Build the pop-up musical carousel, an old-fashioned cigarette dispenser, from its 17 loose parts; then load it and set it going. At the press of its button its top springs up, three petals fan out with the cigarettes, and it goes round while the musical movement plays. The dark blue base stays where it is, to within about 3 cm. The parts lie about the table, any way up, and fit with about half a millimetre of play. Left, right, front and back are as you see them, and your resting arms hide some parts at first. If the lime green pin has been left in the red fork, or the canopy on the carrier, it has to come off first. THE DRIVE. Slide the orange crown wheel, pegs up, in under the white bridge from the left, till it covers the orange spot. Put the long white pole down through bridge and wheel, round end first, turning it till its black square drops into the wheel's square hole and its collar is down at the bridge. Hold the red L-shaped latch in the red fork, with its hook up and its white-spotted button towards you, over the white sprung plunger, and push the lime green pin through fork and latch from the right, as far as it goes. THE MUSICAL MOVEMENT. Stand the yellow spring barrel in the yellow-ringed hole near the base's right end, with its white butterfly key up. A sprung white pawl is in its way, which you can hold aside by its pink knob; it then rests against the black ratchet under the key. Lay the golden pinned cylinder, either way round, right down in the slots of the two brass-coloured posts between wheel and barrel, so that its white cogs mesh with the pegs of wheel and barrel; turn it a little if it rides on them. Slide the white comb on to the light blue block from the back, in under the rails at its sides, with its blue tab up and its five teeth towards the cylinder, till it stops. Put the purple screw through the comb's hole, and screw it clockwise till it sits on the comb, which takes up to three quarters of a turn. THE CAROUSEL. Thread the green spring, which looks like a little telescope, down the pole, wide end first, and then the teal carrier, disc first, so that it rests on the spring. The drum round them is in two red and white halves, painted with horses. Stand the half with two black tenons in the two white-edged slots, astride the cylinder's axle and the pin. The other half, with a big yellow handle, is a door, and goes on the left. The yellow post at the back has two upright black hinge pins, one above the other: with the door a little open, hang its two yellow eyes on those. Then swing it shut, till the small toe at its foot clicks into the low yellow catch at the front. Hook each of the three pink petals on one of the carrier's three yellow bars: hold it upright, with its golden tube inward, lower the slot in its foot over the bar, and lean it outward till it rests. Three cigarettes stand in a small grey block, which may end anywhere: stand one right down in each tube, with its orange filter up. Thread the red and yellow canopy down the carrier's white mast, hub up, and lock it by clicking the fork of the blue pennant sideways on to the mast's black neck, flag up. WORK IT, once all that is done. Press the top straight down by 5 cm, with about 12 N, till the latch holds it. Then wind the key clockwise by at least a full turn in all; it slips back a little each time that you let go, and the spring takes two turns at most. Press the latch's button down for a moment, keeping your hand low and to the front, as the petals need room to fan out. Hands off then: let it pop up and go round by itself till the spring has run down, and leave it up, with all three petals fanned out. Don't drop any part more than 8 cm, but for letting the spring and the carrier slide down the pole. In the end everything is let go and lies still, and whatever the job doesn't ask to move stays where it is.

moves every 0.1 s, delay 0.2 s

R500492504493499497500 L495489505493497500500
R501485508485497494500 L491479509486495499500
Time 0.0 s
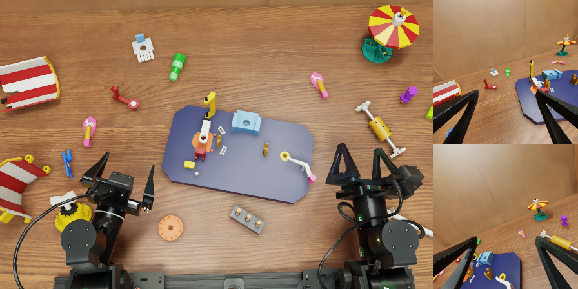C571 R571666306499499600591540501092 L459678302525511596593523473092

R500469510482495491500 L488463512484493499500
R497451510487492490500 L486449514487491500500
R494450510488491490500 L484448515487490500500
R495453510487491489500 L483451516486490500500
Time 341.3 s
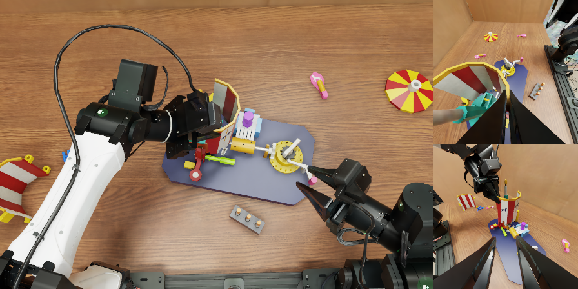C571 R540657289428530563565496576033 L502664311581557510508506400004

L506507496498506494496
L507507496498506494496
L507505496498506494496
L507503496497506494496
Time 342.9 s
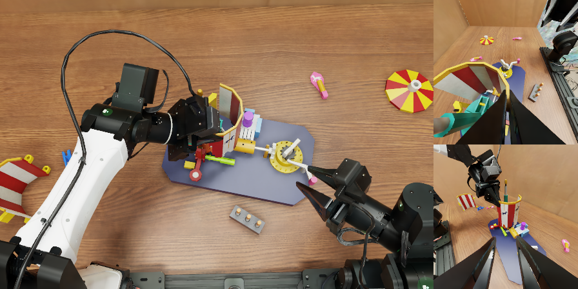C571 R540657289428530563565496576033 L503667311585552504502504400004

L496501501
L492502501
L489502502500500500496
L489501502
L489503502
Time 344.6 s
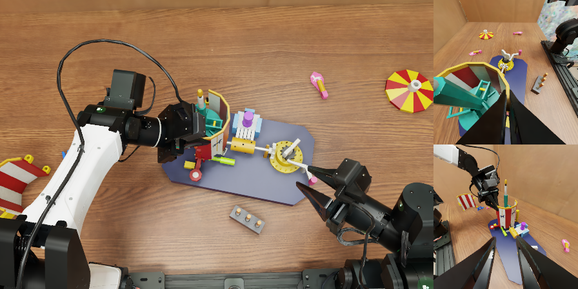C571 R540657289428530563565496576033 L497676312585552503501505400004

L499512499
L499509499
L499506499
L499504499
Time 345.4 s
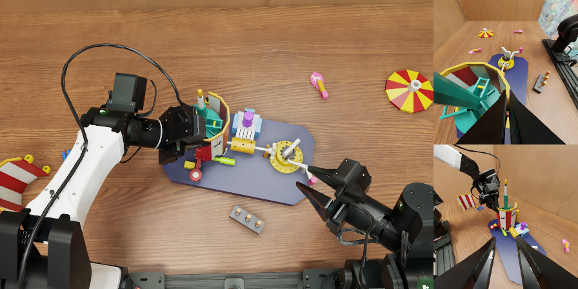C571 R540657289428530563565496576033 L496680312585552503501504400004

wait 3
L499501500
L499502500
L499503500
L499503499
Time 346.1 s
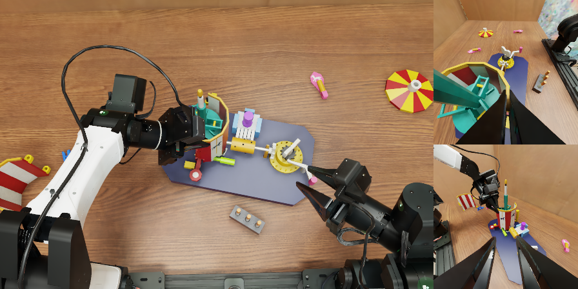C571 R540657289428530563565496576033 L496680312585552503501504400004

L498504499
L497506499
L497507499
L498509499
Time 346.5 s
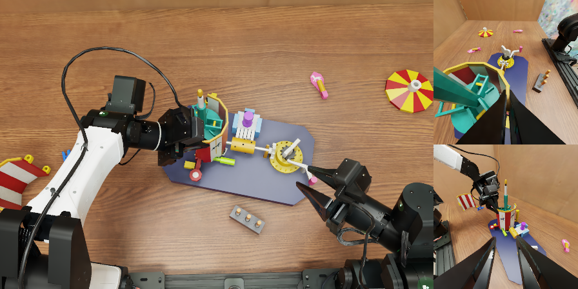C571 R540657289428530563565496576033 L496681312586551503501504400004

L498507499
L498506499
L498505499
L499505499
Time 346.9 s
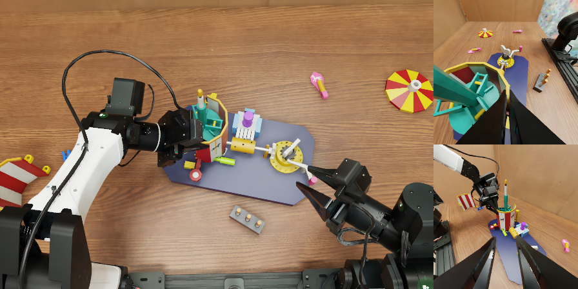C571 R540657289428530563565496576033 L496682312586550503501505400004

L499505499
L499505499
L499504499
L499504499
L499504499
L499504499
L499504500
L499504500
L499504499
L499504499
L499504500
L498504500499499502514
L498504500499499502506
hold
L502494502
L503492501502501497500
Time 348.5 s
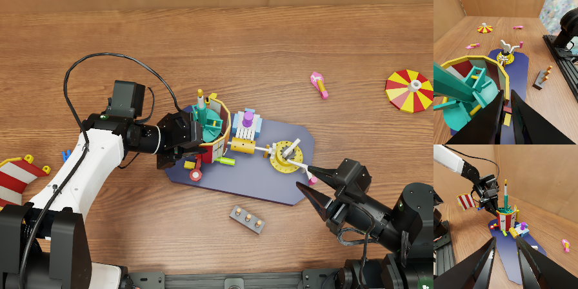C571 R540657289428530563565496576033 L494685311584554503502503400009

L503492501502501497500
L503492501502501497500
L503492501502501497500
L502492501502500497500
L502493502
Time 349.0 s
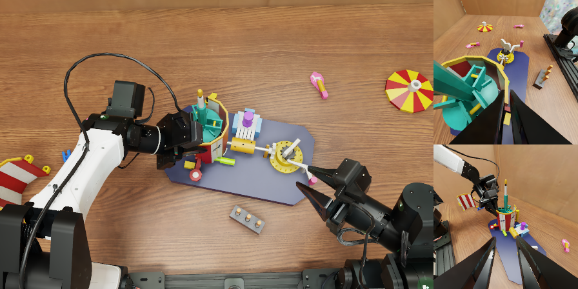C571 R540657289428530563565496576033 L495685311584554503502503400009

L501494501
L500496500
L500496500
L500497500
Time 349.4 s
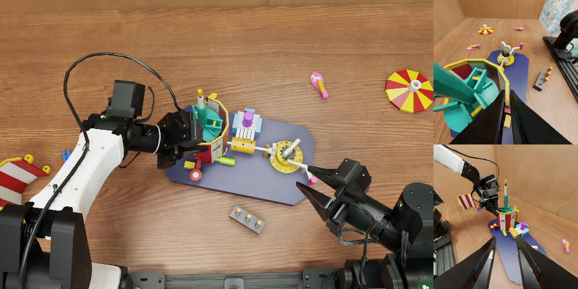C571 R540657289428530563565496576033 L495684312585552503502504400009

hold
hold
hold
hold
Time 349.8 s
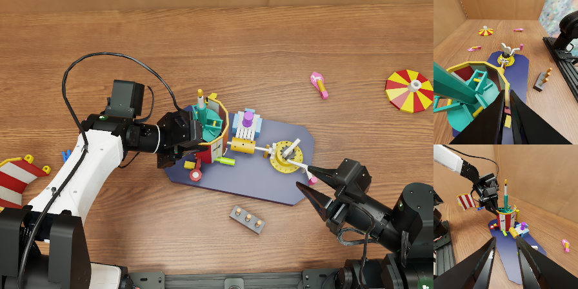C571 R540657289428530563565496576033 L495683312586552504502505400009

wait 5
L493498500
L486494500
L476487500500501501500
L470479504503501500500
L467475503507501500500
L465476500508500501500
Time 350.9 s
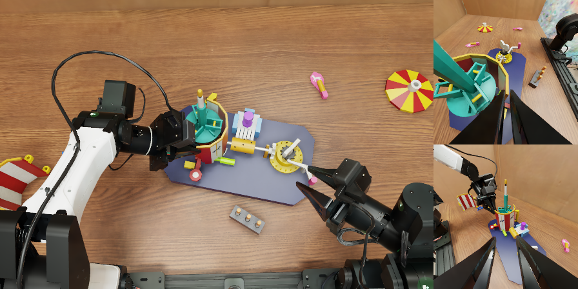C571 R540657289428530563565496576033 L489680310585553502504498400009

L475482501509501501500
L476482495510498503500
L474484485508494506500
L471485478506491507500
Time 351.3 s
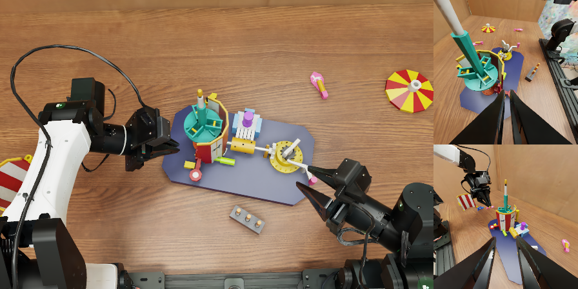C571 R540657289428530563565496576033 L480675308584553506506500400009

L465495479502489510500
L459504485499488511500
L461509490498489511500
L460509493498490511508
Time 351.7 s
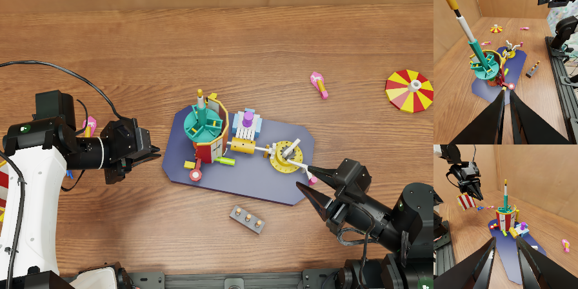C571 R540657289428530563565496576033 L469668302579558521520508402009

L458508495498491510508
L454507497498491510500
L452504499499493511505
L451503500499494511505
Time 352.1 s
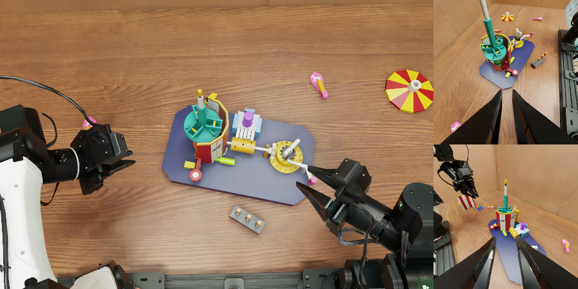C571 R540657289428530563565496576033 L456669300570564530533508406016

L450504499499495510500
L451504496498496509506
L451503493498497508506
L452503492498497508500
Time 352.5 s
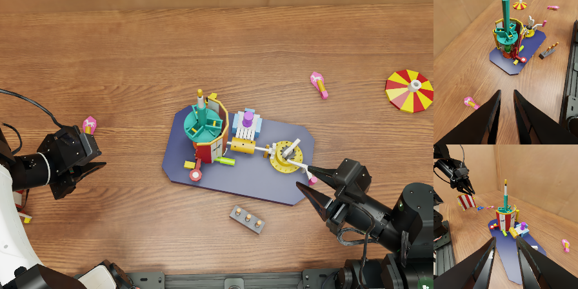C571 R540657289428530563565496576033 L442669300562569537543510410024

L452504489497498508505
L453504486497498507505
L453505484496499506500
L455506481495497504506
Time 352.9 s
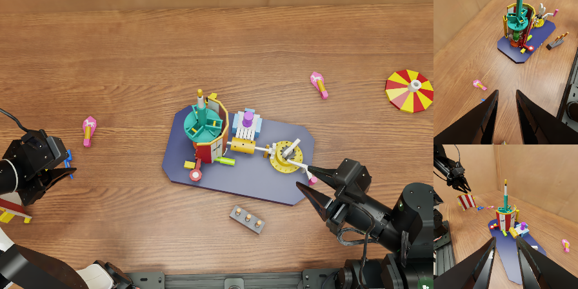C571 R540657289428530563565496576033 L427668297555573540549511413031

L456506479493495503506
L459506478492494502500
L459508477492493501505
L459510476492492500505
